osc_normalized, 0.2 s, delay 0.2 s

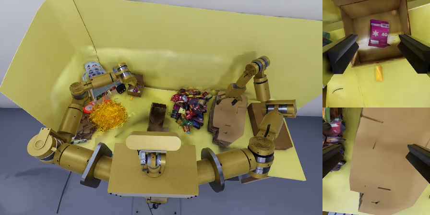R 442 -451 165, 4 3 -100, 1 -100 -3, 91. L 633 194 65, 30 -6 -95, -35 -93 -6, 61. Camera -174 -20 1198, 49 0 -87, 2 -100 1

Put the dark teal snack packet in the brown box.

[0.000, 0.000, 0.000, 0.000, 0.000, 0.000, -1.00, 0.000, 0.002, 0.043, 0.000, 0.000, 0.000, -0.45]
